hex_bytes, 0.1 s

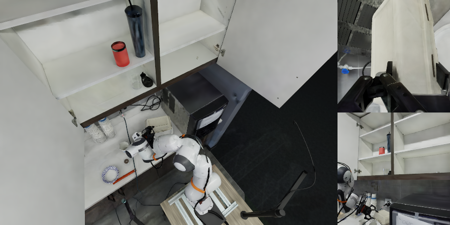R -133 1272 664, 46 40 79, 11 86 -50, 61. Camera 1530, 0 83 56, 100 0 0

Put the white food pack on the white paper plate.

7D58788838008008007FE
